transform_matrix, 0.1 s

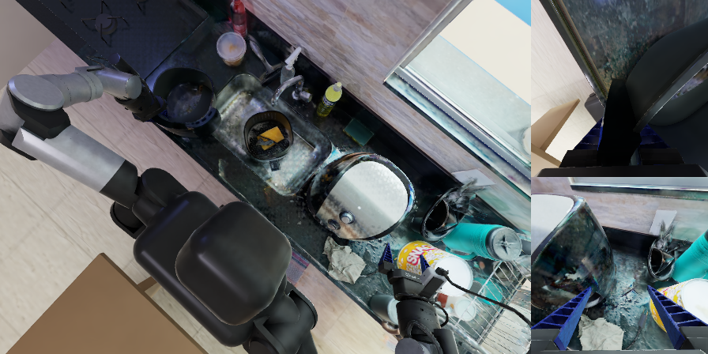R 344 -410 396, 76 33 -57, 38 -93 -3, 103. L 164 525 210, 6 -3 -100, 95 -32 7, 33. Camera 161 -4 1153, 10 7 -99, 66 -75 1
right matrix: 0.536 0.377 0.755 0.344 0.191 -0.926 0.327 -0.410 0.823 -0.031 -0.568 0.396; gripper: 0.103
left matrix: 0.320 0.945 0.064 0.164 0.947 -0.319 -0.026 0.525 -0.004 0.069 -0.998 0.210; gripper: 0.033

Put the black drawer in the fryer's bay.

left matrix: 0.313 0.947 0.064 0.163 0.950 -0.312 -0.025 0.526 -0.003 0.069 -0.998 0.212; gripper: 0.000
